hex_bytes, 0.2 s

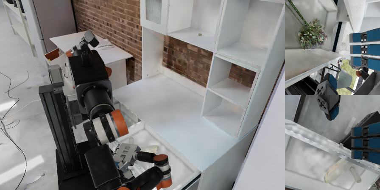R -83 997 718, 37 93 2, 44 -15 -89, 53, tips -100 -59 140, -109 -126 141, -83 -143 138, -56 -159 135. L -346 974 1291, 19 75 -64, 91 -37 -16, 54, tips -100 60 139, -108 129 141, -80 143 138, -50 154 133. Camera 1019, 0 56 83, 100 0 0

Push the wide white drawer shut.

7169509C27139647339A58008008008008008008008008008008008007145D786E6FD8E58B69C0800800800800800800800800800800800800
